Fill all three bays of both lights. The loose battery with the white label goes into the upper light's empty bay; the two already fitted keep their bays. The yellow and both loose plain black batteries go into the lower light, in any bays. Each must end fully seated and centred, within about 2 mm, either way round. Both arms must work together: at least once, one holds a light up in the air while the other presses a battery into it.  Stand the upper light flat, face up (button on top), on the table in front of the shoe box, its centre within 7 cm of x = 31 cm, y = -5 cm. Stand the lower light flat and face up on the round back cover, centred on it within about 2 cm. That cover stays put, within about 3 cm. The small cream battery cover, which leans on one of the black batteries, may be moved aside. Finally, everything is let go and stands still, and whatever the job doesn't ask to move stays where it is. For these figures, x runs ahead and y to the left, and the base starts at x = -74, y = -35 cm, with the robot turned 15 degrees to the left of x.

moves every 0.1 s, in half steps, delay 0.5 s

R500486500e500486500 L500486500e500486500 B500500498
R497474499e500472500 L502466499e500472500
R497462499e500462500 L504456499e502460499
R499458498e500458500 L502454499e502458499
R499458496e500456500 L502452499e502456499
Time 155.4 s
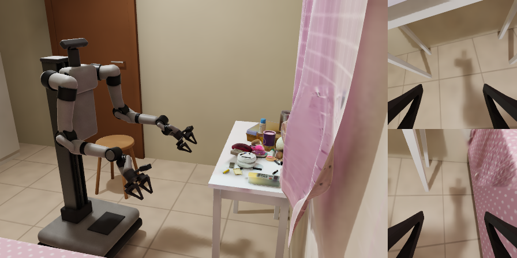C520 R452700567565565462467479408089e346648620 L505697701576564486465522409089e390647732

R499458498e500456500 L502454499e502456499
R499456498e500456500 L504452499e502456499
R499456498e500458500 L504452499e502456499
R499458498e500458500 L502452499e500456500
R499462498e500462500 L502456499e500460500
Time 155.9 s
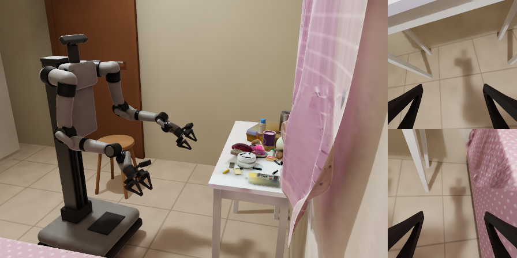C520 R452693567565565462467479408089e345641620 L504691701576564486465522409089e390641732

R497476499e500476500 L502470499e502474499
R497488499e500488500 L504484499e502486499
Re500496500 L502492499e502494499
Re500498500 L502494499e500498500
Re500498500 L502494499e502498499
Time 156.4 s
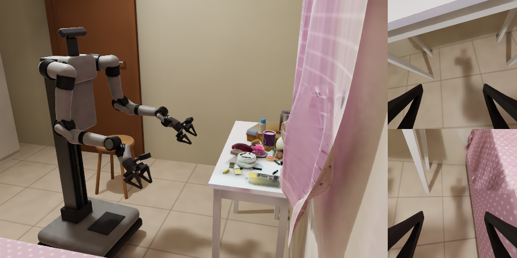C520 R452685567565565462467479408089e345634620 L504683701576564486465522409089e390634732

L504494499
L502496499
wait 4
R498492505501494502500 L491490493493504498500
R495482510500488504500 L479482484488510496500
R488464524498474507500 L454464470474520493500
R482454541500464511500 L432456462462528491500
R472440545499456513500 L413444452453534488500
R469434548499450515500 L402440446447538486500
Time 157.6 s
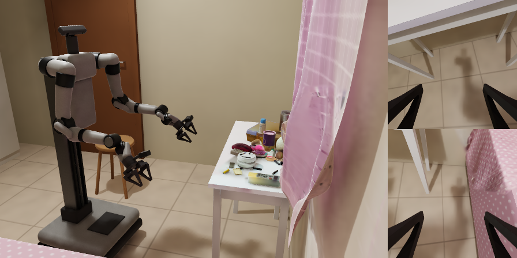C520 R452683567565565462467479408089e345631619 L504680701576563485465521409089e388631733

R467430549498448516500 L398434441445542485500
R467430549496448519500 L397434443446542487500
R472428549496446517500 L399430443446540487500
R476424548497446514500 L400428442445540485500
R476436550498448516500 L410428451443538490500
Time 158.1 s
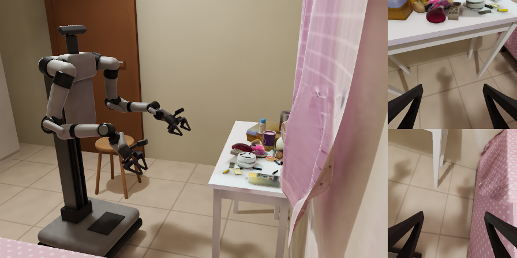C520 R448670575568570480496477403089e335626608 L491667690574545451446498416089e374635741

R479442551498448516500 L418426459440536495500
R480448555498446516500 L436424473436534505500
R481452552497446514500 L446428482431534516500
R483452551497446514500 L460434496432532524500
R486452548495446515500e527432481 L463434499432534528500
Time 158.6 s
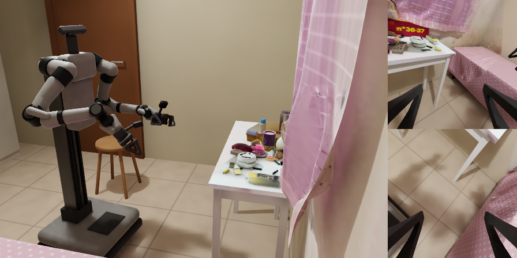C520 R440654589559580510543479412089e327608590 L466648675551502414418472450089e357636745

R489452549495448515500e531442486 L467432502430534529500
R489448543494450513500 L467432502430534529500
R491450542497452510500 L467430504430534529500
R492456546500454511500 L468430506430532529500
R494470534499466509500 L472438504437530526500
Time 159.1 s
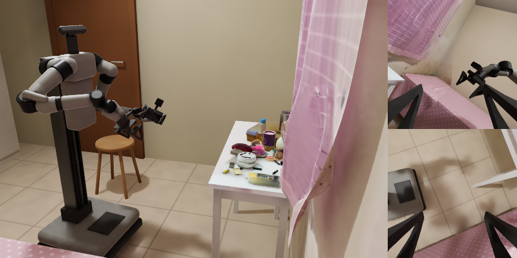C520 R434641607533587536585490448089e330589581 L450627670526448419416446507089e353638741

R499476524498476505500 L474446506443526524500
R502488510499488503500e515474499 L483462506459518516500
R501496504e508472499 L488474502474512510500
R506494498 L494486502489504504500
R504494494 L497492503
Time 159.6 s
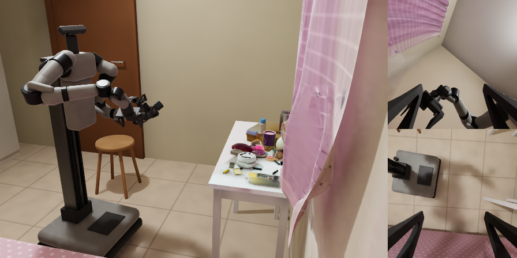C520 R431632617508590542599499483089e336581580 L443612670525417450439447559089e352639735

R503498497 L498496501
hold
L500496500
hold
hold
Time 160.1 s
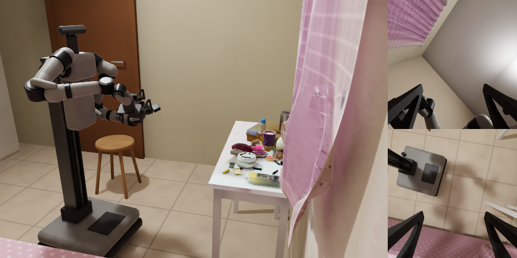C520 R430631620503591542600501492089e340579580 L440605671530409470452459577089e349639730

hold
B505501500
B510502500
B515503500
B518503500
B519504500
B519504500
B519504500
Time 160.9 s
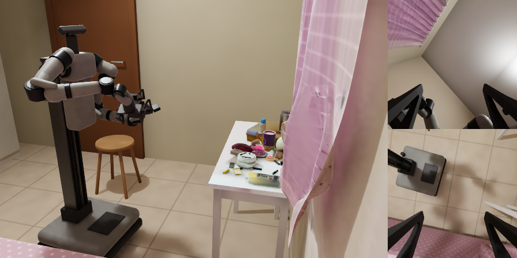C520 R431630619503591542600501491089e340578580 L440605671530409470452459578089e349639730

B519504500
B519504500
B519504500
B519504500
B519504500
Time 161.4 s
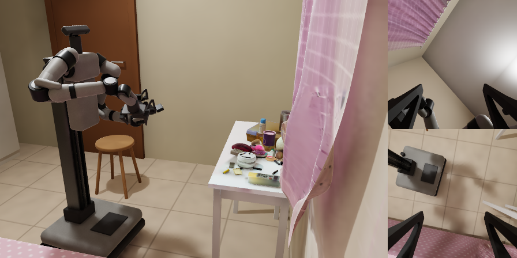C520 R436630618503591542600500491089e345578579 L445605670530409470452459578089e354639729

B519503500
B519503500
B519503500
B519504500
B519504500
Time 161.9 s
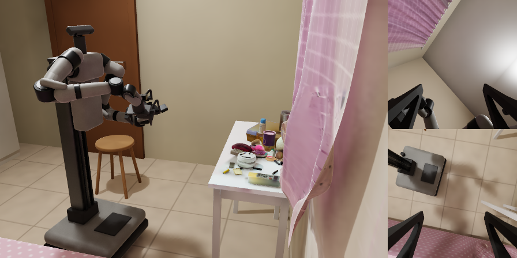C520 R442630617503591542600500491089e351578578 L451605669530409471452459578089e360639728

B519504500
B519504500
B518504500
B518504500
B518504500
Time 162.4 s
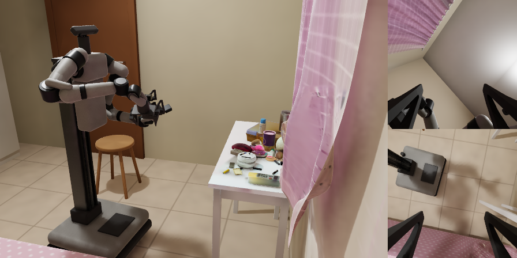C520 R449630615503591542600500491089e358578576 L458605667530409471452459578089e367639726

B519504500
B519504500
B519504500
B519504500
B519503500
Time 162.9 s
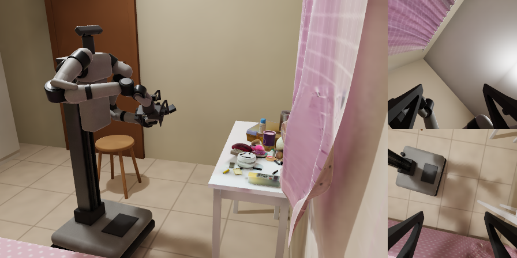C520 R454630615503591542600500491089e363578575 L463605666530409471452459578089e372639725

B519503500
B519503500
B519504500
B519504500
B519504500
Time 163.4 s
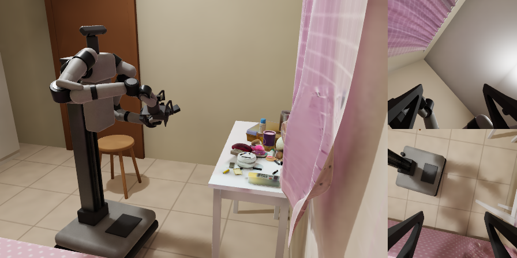C520 R460630613503591542600500491089e369578574 L469605665530409471452459578089e378639724

B519504500
B519504500
B519504500
B519504500
B519504500
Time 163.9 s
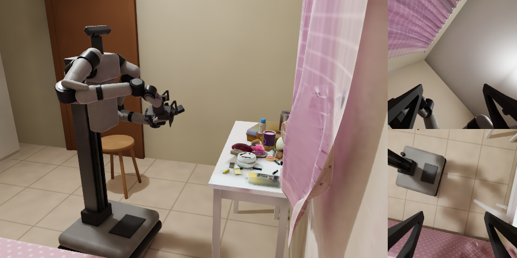C520 R466630612503591542600500491089e375578573 L475605664530409470452459578089e384639723

B518504500
B518504500
B518504500
B519503500
B519503500
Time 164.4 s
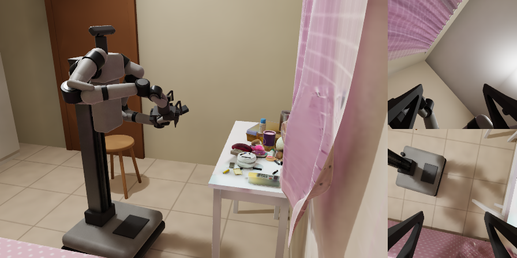C520 R472630611503591542600500491089e381578571 L481605663530409471452459578089e390639722

B519503500
B519504500
B519504500
B519504500
B519504500
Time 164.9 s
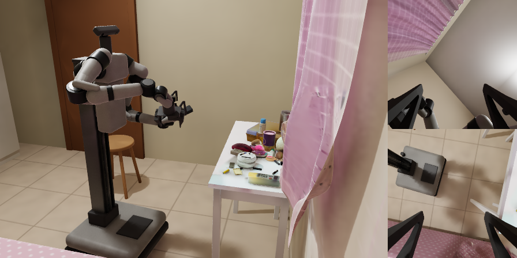C520 R478630610503591542600500491089e387578570 L487605661530409471452459578089e396639721

B519504500
B519504500
B519504500
B519504500
B519504500
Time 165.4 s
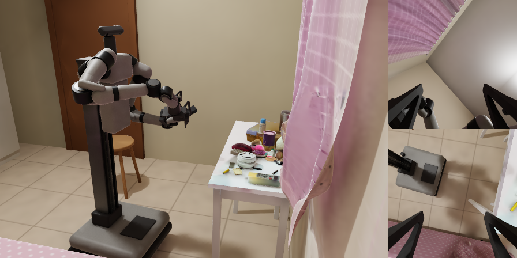C520 R484630608503591542600500491089e393578569 L493605660530409470452459578089e403639719

B518504500
B518503500
B518503500
B519503500
B519504500
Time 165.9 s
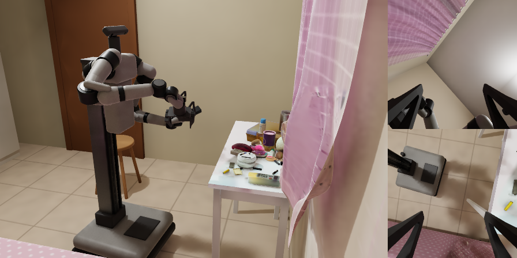C520 R490630607503591542600500491089e399578568 L499605659530409471452459578089e408639718

B519504500
B519504500
B519504500
B519504500
B519504500
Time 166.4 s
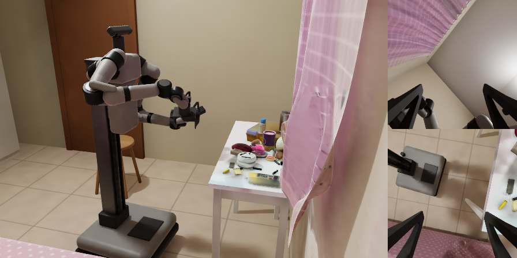C520 R496630606503591542600500491089e405578567 L504605658530409471452459578089e414639717

B519504500
B519504500
B519504500
B519504500
B519504500
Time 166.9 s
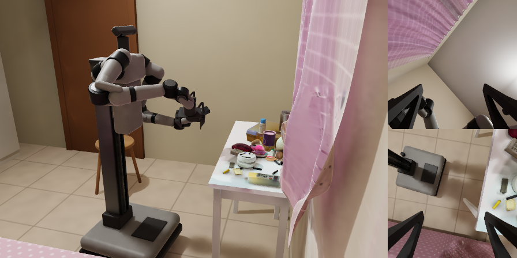C520 R502630605503591542600500491089e411578565 L511605657530409471452459578089e421639716

B519503500
B519503500
B519503500
B519504500
B518504500
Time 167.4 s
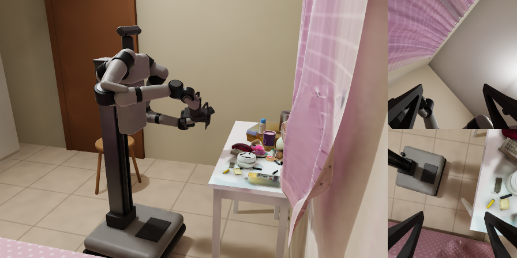C520 R508630604503591542600500491089e417578564 L517605655530409471452459578089e426639715

B518504500
B518504500
B519504500
B519504500
B519504500
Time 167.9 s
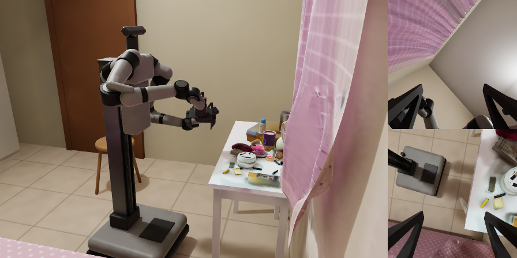C520 R514630602503591542600500491089e423578563 L522605654530409471452459578089e432639713

B519504500
B519504500
B519504500
B519504500
B519503500
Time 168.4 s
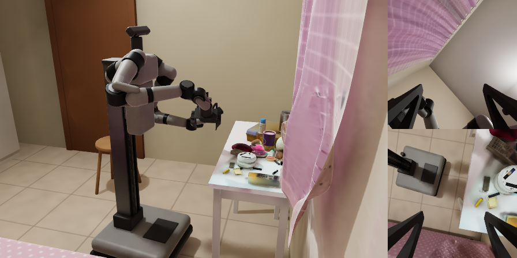C520 R520630601503591542600500491089e429578562 L528605653530409471452459578089e438639712

B519503500
B519503500
B519504500
B519504500
B519504500
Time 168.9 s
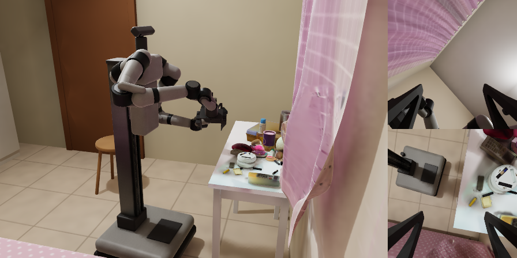C520 R526630600503591542600500491089e435578561 L535605652530409471452459578089e444639711

B519504500
B519504500
B519504500
B518504500
B518504500
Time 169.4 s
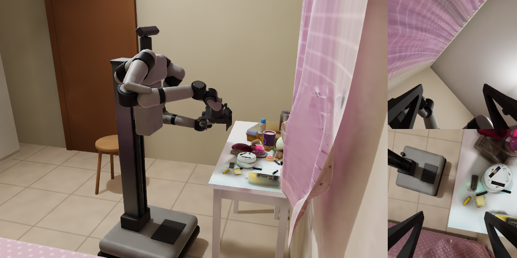C520 R532630599503591542600500491089e441578559 L540605651530409471452459578089e450639710

B518504500
B519504500
B519503500
B519503500
B519503500
